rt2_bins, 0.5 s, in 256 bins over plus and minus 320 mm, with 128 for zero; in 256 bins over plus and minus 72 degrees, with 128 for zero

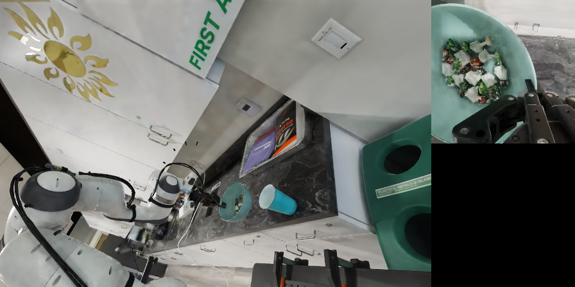R 394 334 391, 0 0 -100, -6 100 0, 3. Camera 67 -538 737, 57 80 -21, 24 -40 -88

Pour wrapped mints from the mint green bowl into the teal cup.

0 129 124 135 141 129 127 255
